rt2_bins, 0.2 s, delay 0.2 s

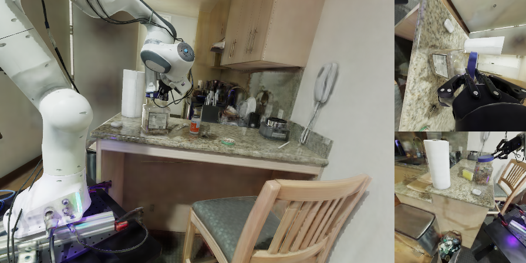R 443 113 206, 36 76 -55, 26 49 84, 24. Camera -199 -658 336, 75 60 -28, 65 -75 15

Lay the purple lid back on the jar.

0 127 125 127 130 128 127 215
